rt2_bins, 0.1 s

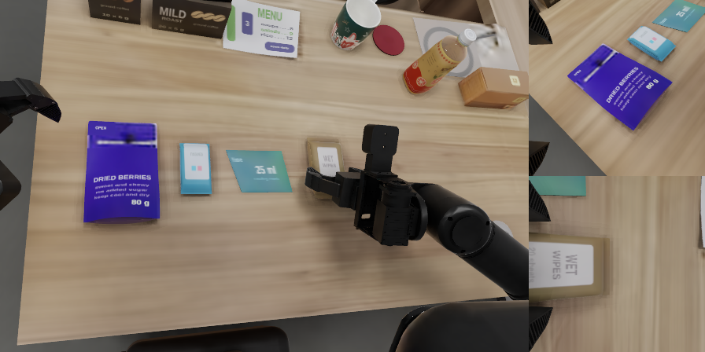R 400 -171 25, 56 0 -83, 0 -100 0, 84. L 391 338 163, 21 -36 -91, -57 71 -41, 94. Camera 151 201 724, 31 -30 -90, -9 -95 29

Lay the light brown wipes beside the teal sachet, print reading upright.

0 127 126 142 128 128 128 26 128 128 128 128 128 128 1
